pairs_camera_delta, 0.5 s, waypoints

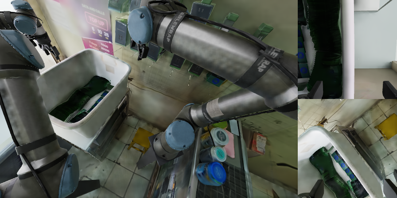R -70 -252 597, -31 34 88, 41 89 -20, 88. L -716 -315 819, -18 58 80, -90 -42 10, 87. Camera 663, 19 -58 -80

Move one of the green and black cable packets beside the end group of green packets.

R: position x=+66 y=-18 z=-39 rotation rx=+16.4 ry=-11.6 rz=-29.9 grip=-1 | L: position x=+0 y=+0 z=+0 rotation rx=-0.1 ry=+0.0 rz=+0.0 grip=+1
